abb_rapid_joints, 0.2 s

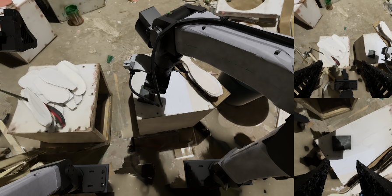R joints 32 101 79 -62 -4 -42, 284 -37 98, 5 11 -99, 96 -29 2, 63. L joints 13 76 98 -84 7 10, 274 274 307, 47 -1 -88, 1 -100 2, 94. Camera 43 7 545, 39 -3 -92, -4 -100 2
T_ROB_R: MoveAbsJ [32.4,100.8,78.7,-62.0,-3.9,-41.6], vmax, fine, tool0;
T_ROB_R: g_MoveTo 63.5;
T_ROB_L: MoveAbsJ [12.7,76.5,98.4,-83.9,6.6,9.8], vmax, fine, tool0;
T_ROB_L: g_MoveTo 94.0;

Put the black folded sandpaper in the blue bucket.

T_ROB_R: MoveAbsJ [32.9,102.3,77.3,-59.7,-5.2,-42.0], vmax, fine, tool0;
T_ROB_R: g_MoveTo 62.8;
